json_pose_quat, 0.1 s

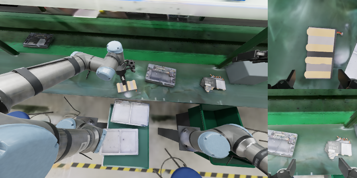R 376 -441 407, 45 -1 -89, 2 -100 2, 88. L 379 141 90, -8 -5 -100, -92 -37 9, 88. Camera 59 36 752, 35 2 -93, 9 -100 1
{"right": {"position": [0.376, -0.441, 0.407], "rotation": [0.007, 0.973, 0.010, 0.231], "gripper": 0.088}, "left": {"position": [0.379, 0.141, 0.090], "rotation": [0.044, 0.828, -0.559, -0.019], "gripper": 0.088}}

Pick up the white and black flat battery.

{"left": {"position": [0.378, 0.119, 0.039], "rotation": [0.046, 0.804, -0.591, -0.036]}}
